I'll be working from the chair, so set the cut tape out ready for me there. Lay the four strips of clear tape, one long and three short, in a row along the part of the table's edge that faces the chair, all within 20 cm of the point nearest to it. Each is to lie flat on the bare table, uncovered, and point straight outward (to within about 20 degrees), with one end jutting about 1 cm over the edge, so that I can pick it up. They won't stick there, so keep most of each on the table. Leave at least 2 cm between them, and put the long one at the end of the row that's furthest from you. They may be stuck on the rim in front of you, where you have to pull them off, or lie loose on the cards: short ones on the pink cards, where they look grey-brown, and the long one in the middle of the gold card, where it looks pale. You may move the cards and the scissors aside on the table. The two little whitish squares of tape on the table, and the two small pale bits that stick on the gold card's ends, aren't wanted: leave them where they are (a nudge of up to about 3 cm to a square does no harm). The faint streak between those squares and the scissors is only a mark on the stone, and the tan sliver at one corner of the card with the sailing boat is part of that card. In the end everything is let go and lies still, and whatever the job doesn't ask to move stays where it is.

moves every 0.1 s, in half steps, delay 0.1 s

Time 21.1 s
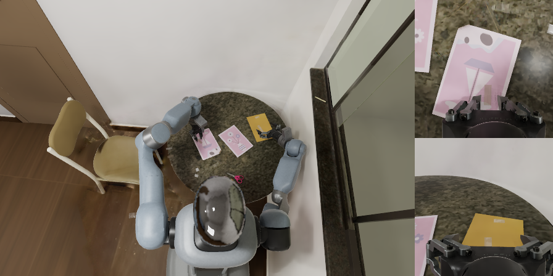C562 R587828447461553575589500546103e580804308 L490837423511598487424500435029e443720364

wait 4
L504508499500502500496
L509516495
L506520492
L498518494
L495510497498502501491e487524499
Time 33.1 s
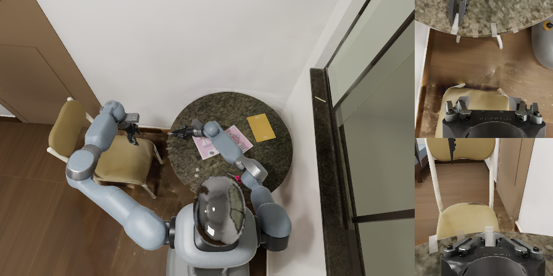C562 R445838436417553519523501597014e555780346 L404819414517599500500500400069e383717329

hold
R498506501
R498512501
R500512500500500500514
R500506500500500500513
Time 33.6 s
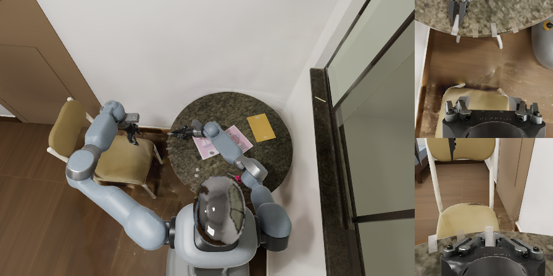C562 R444839436417552519523501597015e555779347 L404819414517599500500500400069e383717329

R500488500500500500514
R500476500500500500506
R515448500502514501500
R532428502504528505500e587530470
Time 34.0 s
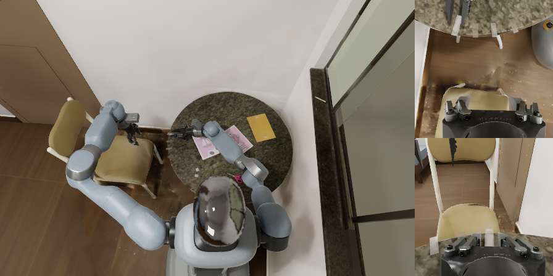C562 R446834437419553524528500596029e560782344 L404819414517598500500500400069e383717329

R551426488505538511540e600550441
R565436482507546510540
R568446475505548511529
R564446478508548512511
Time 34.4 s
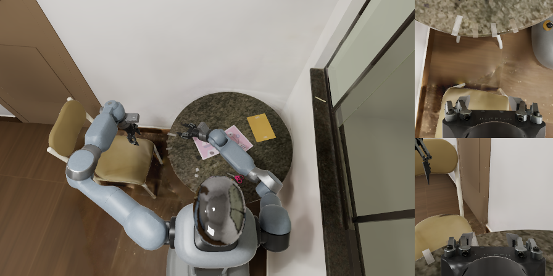C562 R462822437429547553560499580066e575791332 L404819414517598500500500400069e383717329

R531466483505526509500e520528453
R502492485e515500494
R503496503
hold
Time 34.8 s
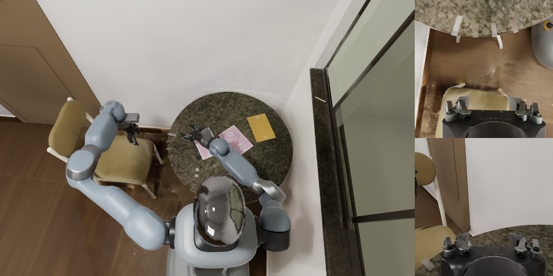C562 R466818435434543562568500573069e578796324 L404819414517598500500500400069e383717329

hold
hold
hold
hold
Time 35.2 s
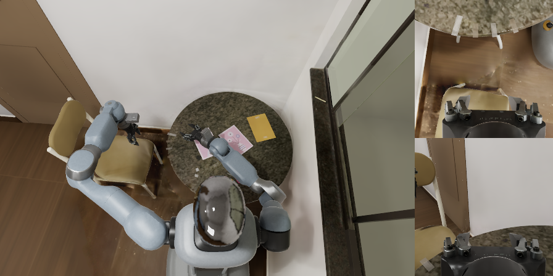C562 R466818436434543562568500573069e578796324 L404819414517598500500500400069e383717329

hold
hold
hold
hold
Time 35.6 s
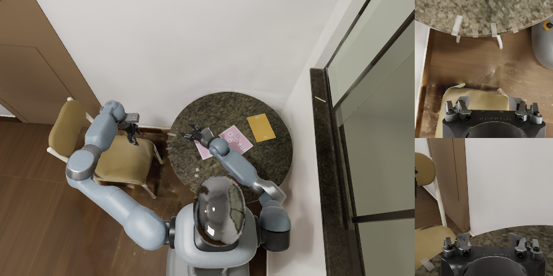C562 R466818435434543562568500573069e578796324 L404819414517598500500500400069e383717329

hold
hold
hold
hold
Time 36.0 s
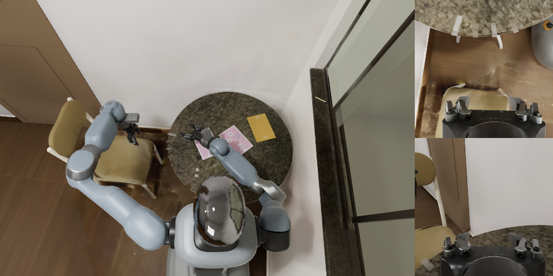C562 R466818435434543562568500573069e578796324 L404819414517598500500500400069e383717329

hold
hold
hold
hold
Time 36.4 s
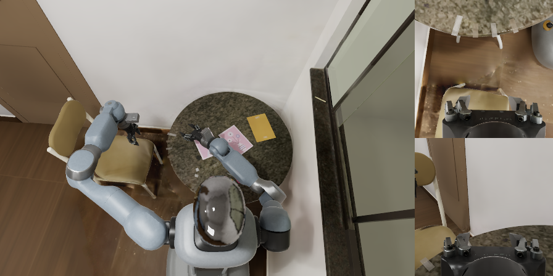C562 R466818436434543562568500573069e578796324 L404819414517598500500500400069e383717329

done
